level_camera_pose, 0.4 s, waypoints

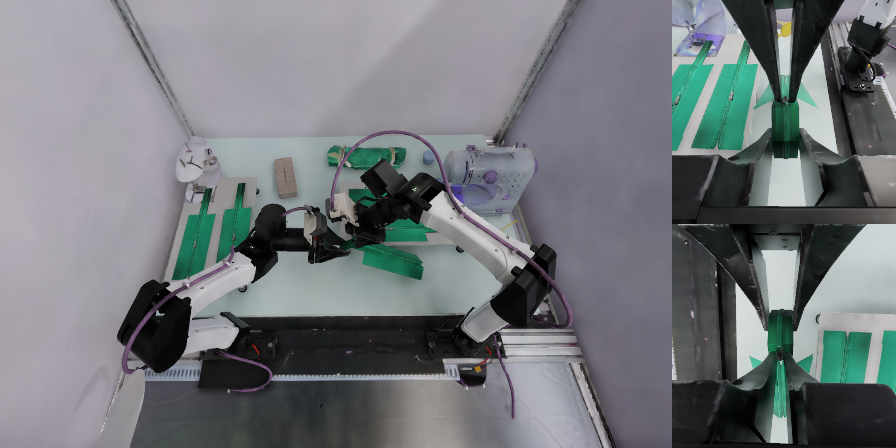R 36 734 388, -63 78 -4, -5 2 100, 8. L 1 760 386, 99 13 4, 5 -2 -100, 25. Camera 958, -2 86 51, 100 2 0
R509683347437578496495502600008 L500690346599513504505498400025

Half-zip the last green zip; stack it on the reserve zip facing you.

R517689347438578495495502600001 L500690346599513504505498400013
